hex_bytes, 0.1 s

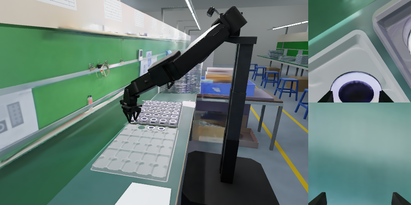R 125 347 1513, -26 96 1, 8 1 100, 57. L -126 420 973, -1 100 -1, 72 1 69, 37. Camera 472, 0 31 95, 100 0 0

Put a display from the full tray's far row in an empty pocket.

8008008008008008006EB7EA7E4825800800800A87
